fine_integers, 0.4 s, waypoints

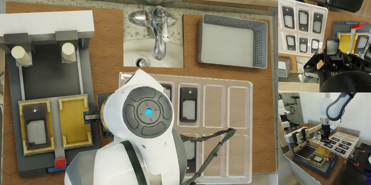R 436 138 153, -2 1 -100, -17 99 1, 54. Camera 435 236 868, 8 -23 -97, 6 -97 23
43556,13782,15312,2692,-31117,-126,5449

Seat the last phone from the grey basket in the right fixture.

41566,19988,14324,1860,-31300,-68,1441
